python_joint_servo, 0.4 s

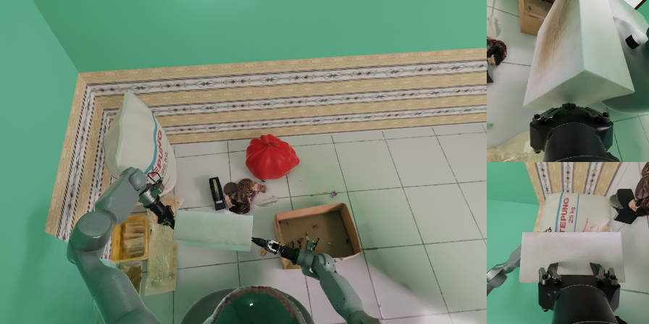R joints -54 61 -6 64 77 -36 -57, 390 -13 236, 31 95 2, 12 -1 -99, 69. L joints -16 -47 93 -46 -53 -6 83, 416 301 241, -41 -50 -76, -88 1 47, 0. Camera 69 21 1528, 47 1 -88, 4 -100 0
right.servo_j([-0.942, 1.061, -0.098, 1.110, 1.335, -0.632, -0.991])
right.gripper.move(0.069)
left.servo_j([-0.285, -0.818, 1.615, -0.804, -0.920, -0.098, 1.448])
left.gripper.move(0.000)

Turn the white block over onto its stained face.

right.servo_j([-1.093, 1.044, -0.044, 1.320, 1.648, -0.676, -0.643])
right.gripper.move(0.068)
left.servo_j([-0.284, -0.829, 1.603, -0.822, -0.942, -0.096, 1.449])
